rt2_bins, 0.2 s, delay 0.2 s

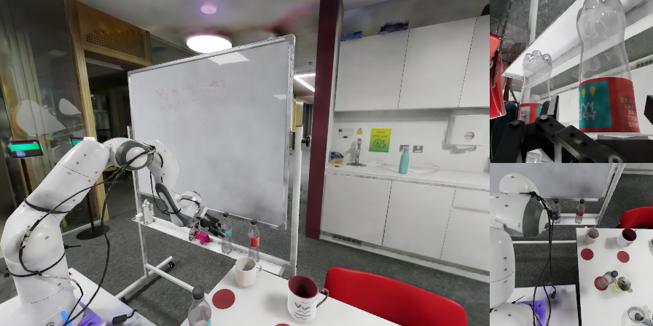R 676 -197 63, 48 -63 -61, 80 60 0, 88. Camera -166 -787 668, 86 47 -20, 48 -88 0

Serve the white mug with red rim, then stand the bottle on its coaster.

0 128 129 128 128 128 127 115
